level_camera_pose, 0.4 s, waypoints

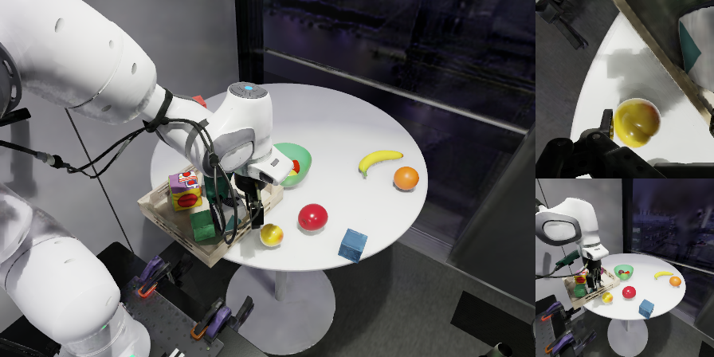R -34 660 546, -1 100 1, -20 -1 98, 80. Camera 773, 0 70 71, 100 0 0
R492665386499600501480499598080

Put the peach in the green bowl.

R503674384500600500480500598081
